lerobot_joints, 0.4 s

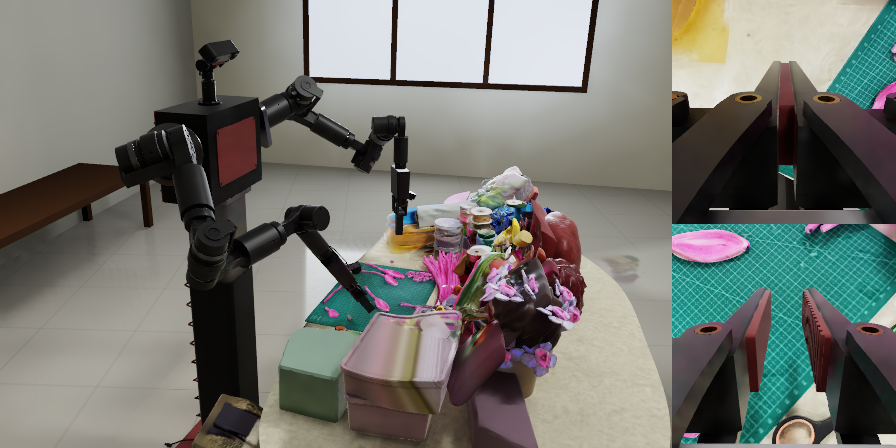R joints -65 48 61 -119 46 64 29, 464 -129 62, 39 44 -81, 69 -72 -7, 19. L joints 43 60 -61 -101 -60 110 -96, 428 343 109, 1 0 -100, 50 -87 1, 0. Camera 939 -1677 888, -32 88 -34, 94 34 0
{"right_j1.pos": -65.4, "right_j2.pos": 48.0, "right_j3.pos": 61.3, "right_j4.pos": -118.7, "right_j5.pos": 46.3, "right_j6.pos": 63.8, "right_j7.pos": 28.9, "right_grip.pos": 22, "left_j1.pos": 43.4, "left_j2.pos": 60.3, "left_j3.pos": -60.9, "left_j4.pos": -101.0, "left_j5.pos": -60.3, "left_j6.pos": 109.8, "left_j7.pos": -95.8, "left_grip.pos": 0}

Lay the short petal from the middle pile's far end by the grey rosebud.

{"right_j1.pos": -68.0, "right_j2.pos": 43.9, "right_j3.pos": 61.2, "right_j4.pos": -116.7, "right_j5.pos": 47.2, "right_j6.pos": 53.9, "right_j7.pos": 31.5, "right_grip.pos": 22, "left_j1.pos": 43.4, "left_j2.pos": 60.3, "left_j3.pos": -60.9, "left_j4.pos": -101.0, "left_j5.pos": -60.3, "left_j6.pos": 109.8, "left_j7.pos": -95.8, "left_grip.pos": 0}
